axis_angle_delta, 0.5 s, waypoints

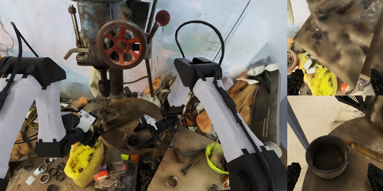R 340 -60 23, -18 87 -46, 98 20 -1, 94. L 401 155 37, 74 -37 -56, -55 -81 -20, 94. Camera -80 -4 623, 77 -12 -63, -11 -99 6

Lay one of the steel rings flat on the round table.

right position: -1.2 2.2 -0.1; rotation: -0.05 -0.13 0.99 3.6
left position: 1.0 -0.8 -0.1; rotation: -0.45 -0.89 -0.01 3.5
